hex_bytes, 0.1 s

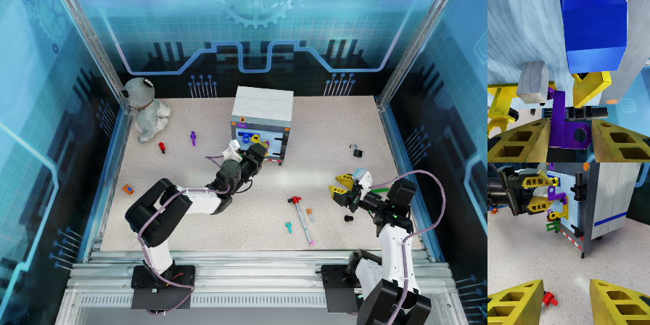R 275 798 394, -75 21 63, 65 1 76, 33. L 59 791 522, 63 3 78, 8 -100 -3, 32. Camera 984, -1 86 51, 100 1 0

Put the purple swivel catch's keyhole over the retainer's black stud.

800800800800800800A447F180480984680F881FFF
